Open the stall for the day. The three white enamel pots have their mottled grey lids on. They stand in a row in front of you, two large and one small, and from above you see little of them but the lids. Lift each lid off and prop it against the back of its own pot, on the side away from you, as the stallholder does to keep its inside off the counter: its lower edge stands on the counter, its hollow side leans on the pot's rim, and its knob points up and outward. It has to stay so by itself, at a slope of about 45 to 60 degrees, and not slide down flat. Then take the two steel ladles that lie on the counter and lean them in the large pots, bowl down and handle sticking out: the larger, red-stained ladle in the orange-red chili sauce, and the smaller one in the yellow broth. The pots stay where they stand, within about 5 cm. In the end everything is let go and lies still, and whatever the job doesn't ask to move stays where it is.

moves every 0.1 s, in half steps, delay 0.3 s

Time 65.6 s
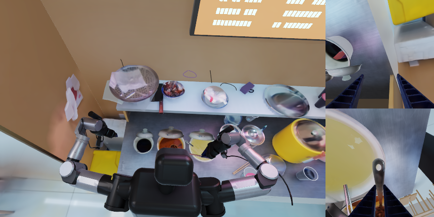C558 R573797336463592488473477406015e627714287 L413790371521597511408516536063e386730297

R452494521504500466490e463542580
R452494521505500468490
R457500518501500467490
R462504513499500469490
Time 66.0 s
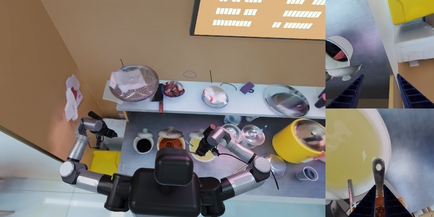C558 R563798341484598493462487409015e622720298 L413790371521597511408516536063e386730297

R476502510500500482490
R483504506498500484490
R485506506497502480490
R482506502498502482490e454482539
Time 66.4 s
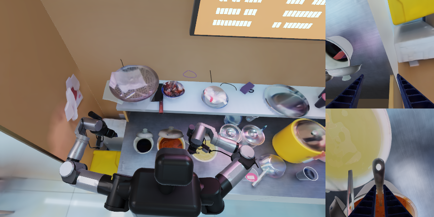C558 R554798344506600493459496409015e610725315 L413790371521597511408516536063e386730297

R492504502500502490490e473470525
R495504503500500492490
R494504501498502490490
R492504502497500488490
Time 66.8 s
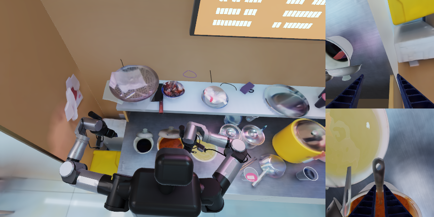C558 R551799345517598492457500410015e602725323 L413790371521597511408516536063e386730297

R494504501498500490490e468476520
R494504501498502490490e470470519
R499502502500502490490
hold
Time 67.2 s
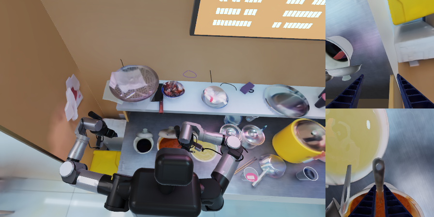C558 R549800346523597491457502410015e596723327 L413790371521597511408516536063e386730297

hold
hold
hold
R502502500500500500519
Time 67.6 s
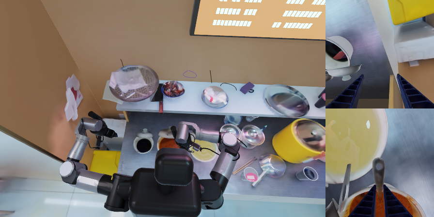C558 R548800346527596491457504410015e592719329 L413790371521597511408516536063e386730297

R502502500500500500519
R502500500500500500515
hold
hold
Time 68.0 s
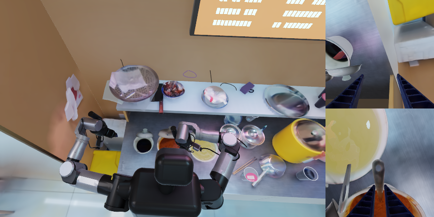C558 R548800346528596491457504410025e592720329 L413790371521597511408516536063e386730297

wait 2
R492468502
R485438506500500502500
R506416509503500514500
R533410503505502521500e572432446
